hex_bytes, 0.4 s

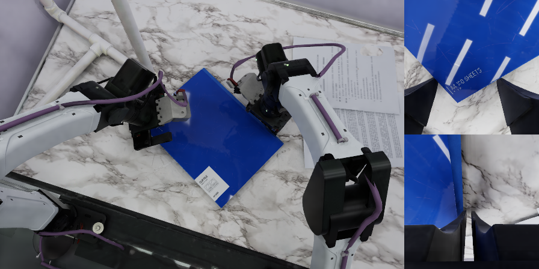R 196 736 199, 3 100 -6, 68 2 73, 10. L -126 725 203, 45 89 6, 16 -1 -99, 91. Camera 748, 0 97 24, 100 0 0

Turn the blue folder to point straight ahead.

7DA7F07FF7FC7FF825E1E8048008027EF802820000
